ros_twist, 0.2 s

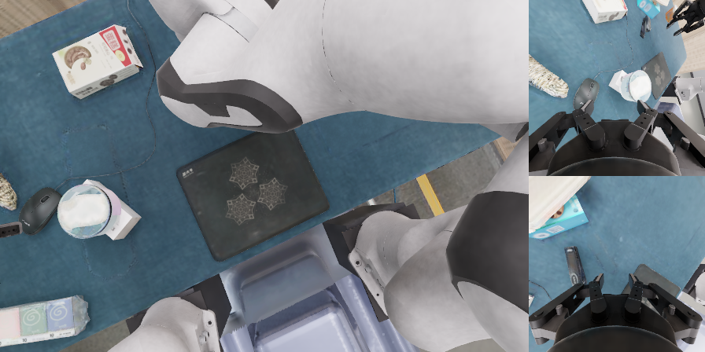R 424 -77 114, -10 -15 -98, -81 -56 17, 51. L 318 419 144, -1 -58 -82, -45 -73 52, 85. Camera 156 -29 799, 10 -3 -99, -37 -93 -1

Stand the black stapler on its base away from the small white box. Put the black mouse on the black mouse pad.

right_twist: {linear: {x: 0.176, y: 0.083, z: 0.015}, angular: {x: 0.16, y: -0.39, z: 0.40}}
right_gripper: {position: 0.051}
left_twist: {linear: {x: 0.049, y: 0.030, z: -0.014}, angular: {x: 0.92, y: -0.23, z: -0.68}}
left_gripper: {position: 0.085}
